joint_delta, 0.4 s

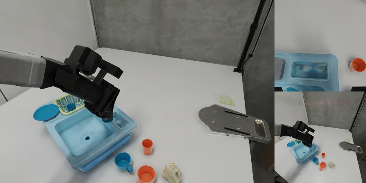R joints -10 125 93 -19 5 10, 521 -100 183, 61 -20 -77, -35 -94 -4, 27. Camera 192 -371 565, 74 35 -58, 40 -92 -4

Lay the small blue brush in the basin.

R548452343639483580495
